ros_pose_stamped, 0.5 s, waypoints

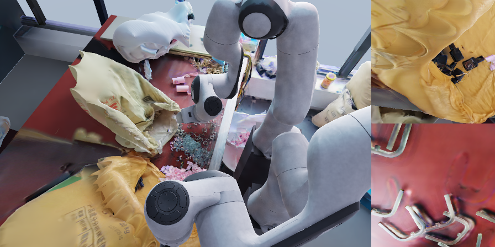R 338 -203 15, 26 -39 -88, 89 46 6, 0. L 298 361 312, 0 -1 -100, 2 -100 1, 78. Camera 248 471 1002, 11 -53 -84, -98 -20 0
right_pose: {position: {x: 0.3375, y: -0.2025, z: 0.0147}, orientation: {x: 0.509, y: 0.825, z: -0.101, w: 0.222}}
right_gripper: {position: 0.0000}
left_pose: {position: {x: 0.2985, y: 0.3608, z: 0.3119}, orientation: {x: 1.000, y: 0.008, z: -0.001, w: 0.004}}
left_gripper: {position: 0.0780}

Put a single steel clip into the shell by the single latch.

right_pose: {position: {x: 0.3375, y: -0.2075, z: 0.0524}, orientation: {x: 0.510, y: 0.825, z: -0.101, w: 0.221}}
left_pose: {position: {x: 0.2985, y: 0.3608, z: 0.3119}, orientation: {x: 1.000, y: 0.008, z: -0.001, w: 0.003}}
